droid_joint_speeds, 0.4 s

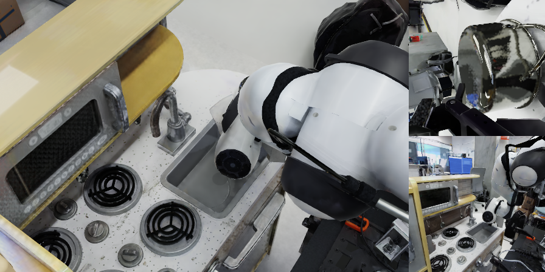R joints 9 79 -34 -83 -92 155 74, 648 -330 47, 35 -80 -48, -16 45 -88, 83. Camera 245 409 997, 37 -49 -79, -80 -60 0

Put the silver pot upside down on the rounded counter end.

[0.21, -0.31, -0.02, -0.40, -0.09, -0.04, 0.09, 0.01]
